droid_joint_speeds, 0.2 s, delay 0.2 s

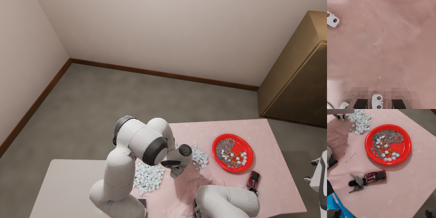R joints -7 -44 -62 -133 -20 102 -56, 113 -625 370, 21 24 -95, 74 -67 0, 78. L joints -30 25 -12 -150 43 172 88, 244 -77 22, 0 1 -100, -80 60 1, 23. Camera -107 20 1199, 57 1 -82, -1 -100 -2

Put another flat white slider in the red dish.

[0.00, 0.00, 0.00, 0.00, 0.00, 0.00, 0.00, 0.00, -0.05, 0.03, 0.06, 0.01, 0.03, 0.03, -0.03, 0.70]
